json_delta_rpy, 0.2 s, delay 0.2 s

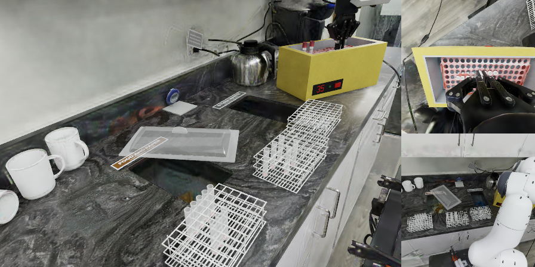R 533 -401 161, 0 -1 -100, 36 93 -1, 12. Camera 105 671 414, 66 -57 -49, -68 -73 -7

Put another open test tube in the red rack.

{"arm": {"position": {"x": 0.0, "y": 0.1, "z": 0.5}, "grip": 0.00}}
